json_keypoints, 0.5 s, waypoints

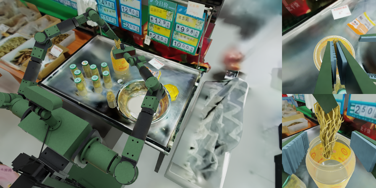R 729 146 297, 61 75 -28, 77 -64 -4, 62. L 768 195 332, 43 -30 -85, -56 -83 1, 4. Camera -98 -491 1109, 52 28 -81, 48 -88 0
{"right": {"points": [656.2, 56.6, 330.1, 697.4, 172.1, 298.1, 760.2, 120.0, 294.9]}, "left": {"points": [716.0, 230.7, 433.9, 761.0, 184.6, 331.9, 774.7, 204.9, 331.8]}}

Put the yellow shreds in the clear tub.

{"right": {"points": [620.1, -50.8, 358.9, 674.5, 43.7, 292.6, 721.7, -28.9, 284.9]}, "left": {"points": [728.2, 207.4, 366.9, 765.8, 180.5, 255.7, 773.3, 199.0, 255.6]}}
